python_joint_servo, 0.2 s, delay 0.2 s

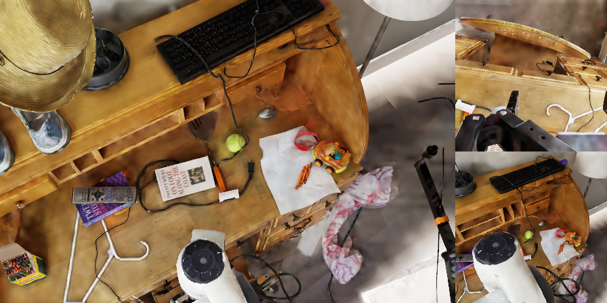R joints -5 -31 -10 -140 -2 111 -10, 384 -100 366, 3 2 -100, 6 100 2, 84. Camera 255 -60 1403, 30 -27 -91, -66 -75 0
arm.servo_j([-0.092, -0.534, -0.171, -2.443, -0.032, 1.943, -0.174])
arm.gripper.move(0.084)

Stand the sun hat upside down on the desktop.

arm.servo_j([-0.066, -0.405, -0.090, -2.273, -0.137, 1.816, -0.174])
